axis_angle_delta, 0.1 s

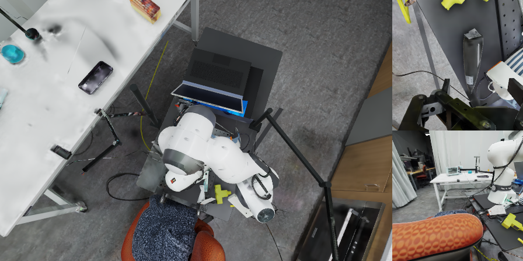R -273 -51 105, 18 -38 -91, 88 -35 32, 88. Camera -43 61 1273, 9 -23 -97, -94 -34 0

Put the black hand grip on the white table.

position: 0.8 -1.3 -0.7; rotation: -0.10 0.33 0.94 6.0
